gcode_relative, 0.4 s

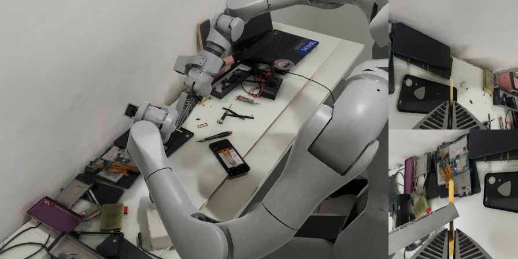R 519 -6 140, 8 71 -70, 0 -70 -71, 7. L 552 7 135, 42 -64 -64, 0 -71 70, 2. Camera -79 780 926, 43 -64 -63, -83 -55 -1

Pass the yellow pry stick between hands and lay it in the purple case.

T1 G91 G1 X-1.2 Y-3.3 Z1.8 A-0.4 B-0.2 C0.0 S21.5
T2 G91 G1 X1.4 Y2.3 Z-0.9 A0.0 B-0.1 C0.2 S0.0
